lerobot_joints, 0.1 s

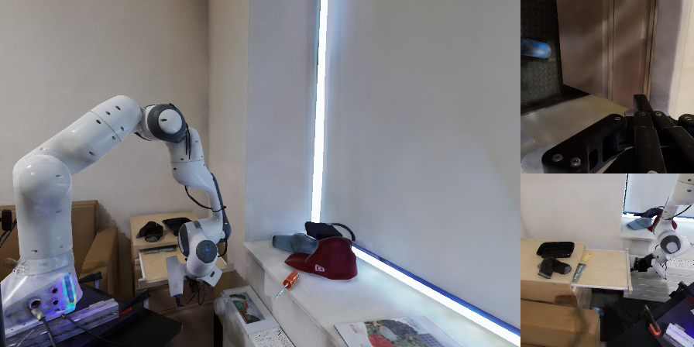R joints -22 50 -3 -125 99 130 -85, 470 -59 -58, 45 60 -66, 39 53 75, 0. Camera -378 -812 530, 88 46 -13, 47 -88 3
{"j1.pos": -21.8, "j2.pos": 49.7, "j3.pos": -2.5, "j4.pos": -125.4, "j5.pos": 98.6, "j6.pos": 130.4, "j7.pos": -85.1, "grip.pos": 0}

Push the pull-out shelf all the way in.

{"j1.pos": -18.9, "j2.pos": 50.4, "j3.pos": 0.9, "j4.pos": -123.4, "j5.pos": 102.3, "j6.pos": 132.6, "j7.pos": -83.7, "grip.pos": 0}
